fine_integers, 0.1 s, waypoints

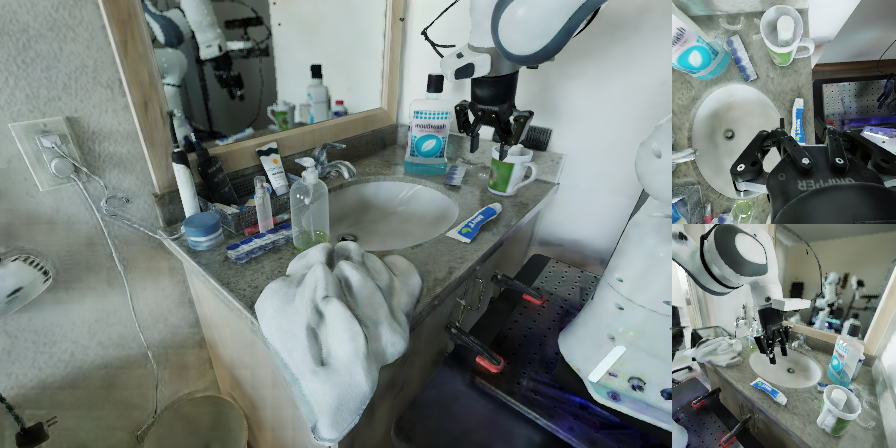R 305 -168 161, -1 -31 -95, -100 9 -2, 56. Camera 68 531 380, 60 -63 -50, -73 -69 -1
30495,-16805,16051,19539,-21454,3386,5633

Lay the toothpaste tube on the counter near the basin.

done
